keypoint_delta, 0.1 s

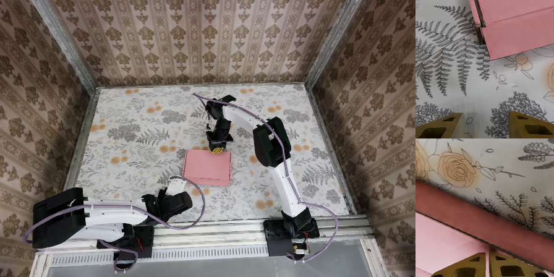R 44 892 476, -19 92 -34, 93 28 24, 0. L -112 909 295, 15 76 64, 95 8 -31, 27. Camera 935, 1 86 52, 100 -1 0

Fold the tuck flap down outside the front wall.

R498521489511497487511495486 L514504495481458548486462530
